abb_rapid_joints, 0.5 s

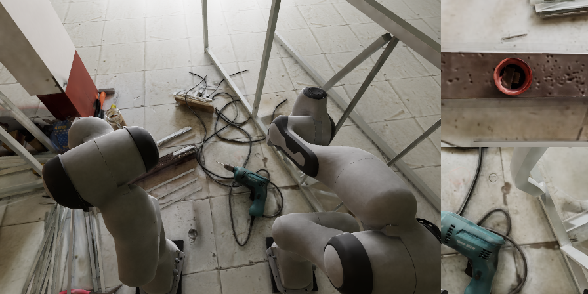R joints 1 -38 0 -159 1 119 45, 323 -253 313, -3 2 -100, 0 -100 -2, 78. L joints 92 -8 -60 -162 -18 158 67, 291 479 139, 0 1 -100, 46 -89 0, 52. Camera -186 38 1127, 54 -3 -84, -4 -100 1
T_ROB_R: MoveAbsJ [0.8,-37.9,0.0,-159.0,1.0,119.3,45.3], vmax, fine, tool0;
T_ROB_R: g_MoveTo 78.0;
T_ROB_L: MoveAbsJ [92.0,-8.0,-59.6,-162.5,-18.1,157.5,67.3], vmax, fine, tool0;
T_ROB_L: g_MoveTo 52.3;

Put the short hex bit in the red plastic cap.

Stop;
